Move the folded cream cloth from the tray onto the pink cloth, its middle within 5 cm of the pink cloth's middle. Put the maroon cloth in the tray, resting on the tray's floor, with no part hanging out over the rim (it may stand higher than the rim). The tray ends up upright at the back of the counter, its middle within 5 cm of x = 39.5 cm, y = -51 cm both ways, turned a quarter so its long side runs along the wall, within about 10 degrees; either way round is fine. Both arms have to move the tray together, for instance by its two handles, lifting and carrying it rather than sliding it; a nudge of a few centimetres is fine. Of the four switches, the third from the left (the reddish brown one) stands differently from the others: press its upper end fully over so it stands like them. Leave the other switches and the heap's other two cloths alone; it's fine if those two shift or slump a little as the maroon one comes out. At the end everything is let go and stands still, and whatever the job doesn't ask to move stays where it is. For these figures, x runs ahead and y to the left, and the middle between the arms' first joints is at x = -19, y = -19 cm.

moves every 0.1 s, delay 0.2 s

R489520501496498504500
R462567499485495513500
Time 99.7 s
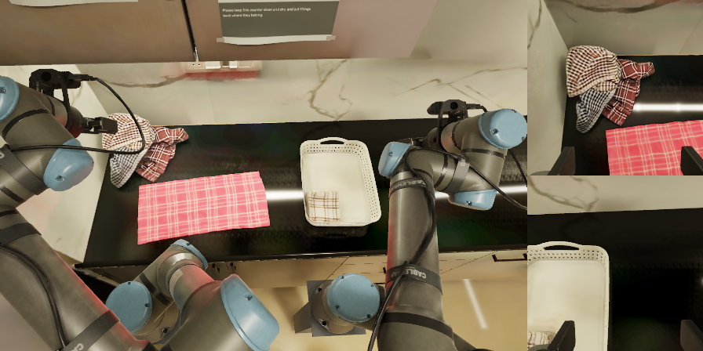C561 R612686375498587549600501502088 L399656367498587550600500504088

R428620486472492524500
R444591486478495518500
R439590470476496519500
R438583459474497519500
R437582454473497519500
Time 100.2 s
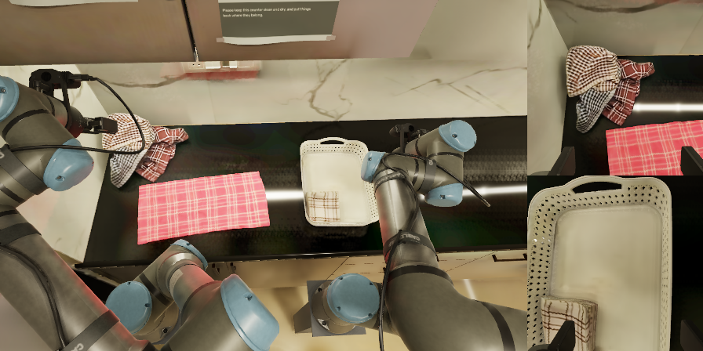C561 R591720371472593523596527506088 L399656367498587550600500504088

R471534476487499509500
R493508493497500502500
hold
hold
hold
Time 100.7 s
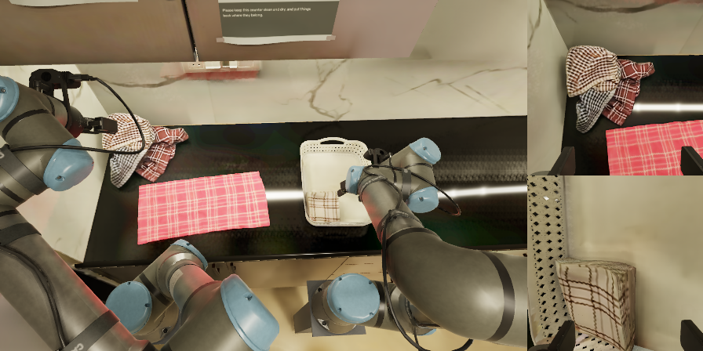C561 R575741360456590500590544500088 L399656367498587550600500504088

hold
R497505498500500500473
R494509496500501500473
R494508496500501500474
R494509497500501500488
R493510497
R492513496
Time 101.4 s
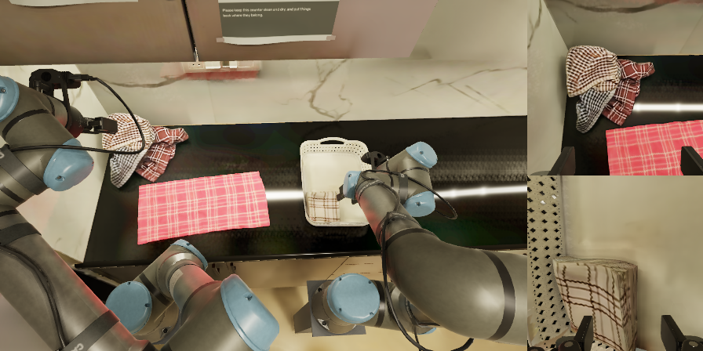C561 R573743358456590501590544499061 L399656367498587550600500504088

R492513496499501500500
R493514497
R492514498
R493513498
R493513499
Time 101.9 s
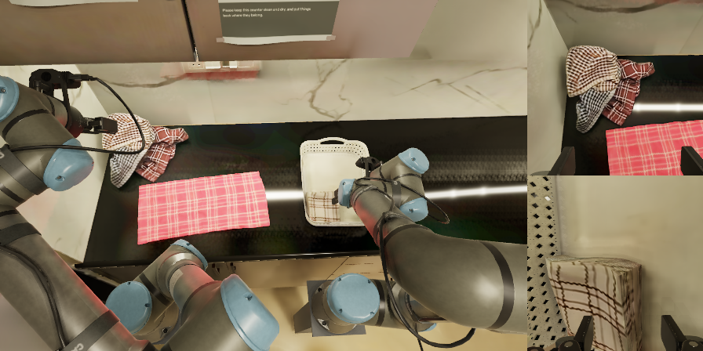C561 R570750357456590501590544498061 L399656367498587550600500504088

R495511499
R495510500
R497506500
R497505500
R499502499500501500460
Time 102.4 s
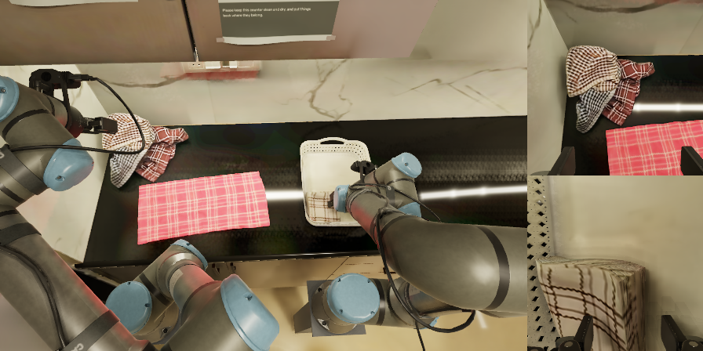C561 R567754357456590501590544498061 L399656367498587550600500504088

R499501499500500500460
R500500500500500500460
R500500500500500500460
R500500500500500500463
R500500500500500500463
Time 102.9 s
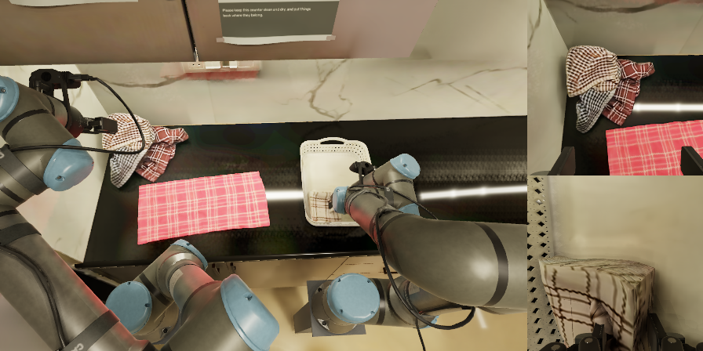C561 R567754357456590501590544498038 L399656367498587550600500504088

R500500500500500500463
hold
R500496500
R500493500
R501483500
R502475501
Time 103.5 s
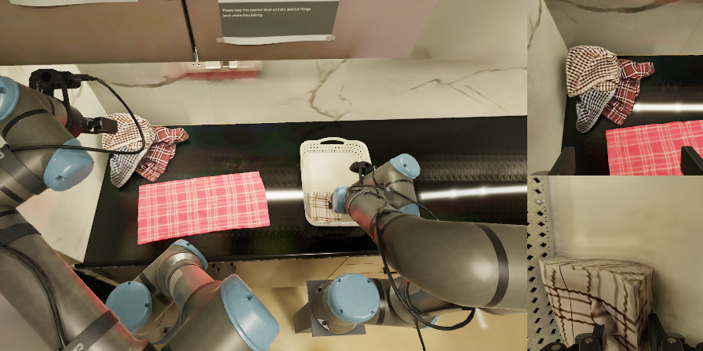C561 R567753357456590501590544497038 L399656367498587550600500504088

R503460501
R503451501
R500442501
R497441501500500500468
R492444501500500500468
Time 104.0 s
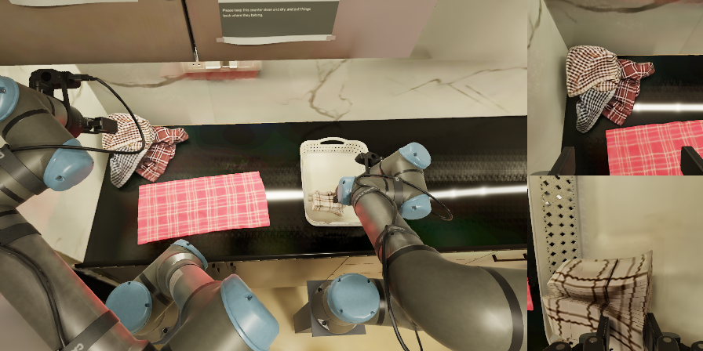C561 R568736357456590501590544497033 L399656367498587550600500504088

R489449501500500500468
R484457501
R481462501
R487478500
R494490500
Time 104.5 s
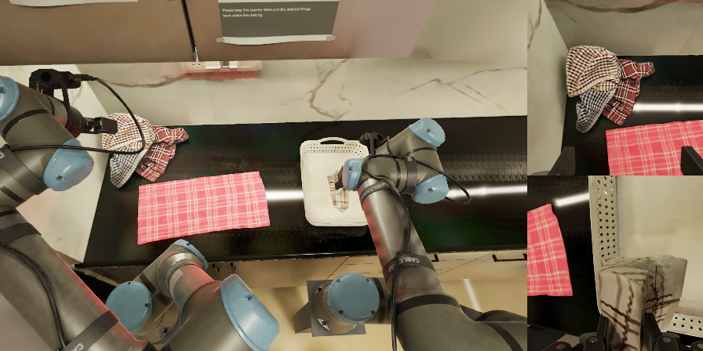C561 R562713357456590501590544497032 L399656367498587550600500504088

hold
hold
hold
hold
R496500504
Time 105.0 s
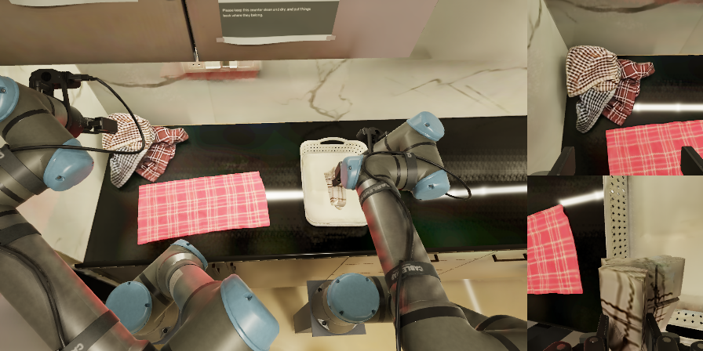C561 R561711357456590501590544497032 L399656367498587550600500504088

R486502514501499500490
R469504528501498499490
R449507540501497499490
R428510547501496499490
R408514547501495500490
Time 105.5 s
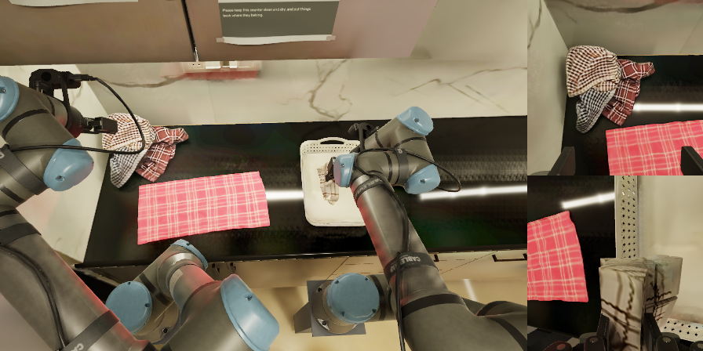C561 R551712366457590501590543500032 L399656367498587550600500504088

R389517540501495500490
R373520528501495502490
R362523512501495503490
R357526495500494504490
R359527477499495504490
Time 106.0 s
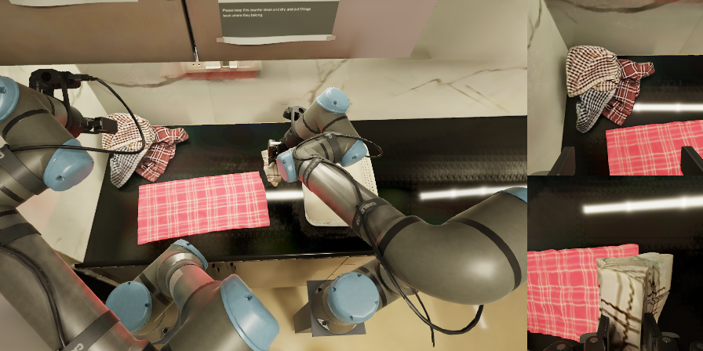C561 R499720383455589499589545508032 L399656367498587550600500504088

R369527463498495504490
R385525453497496504490
R406522452497496504490
R430517458498497504490
R458511472499498502490
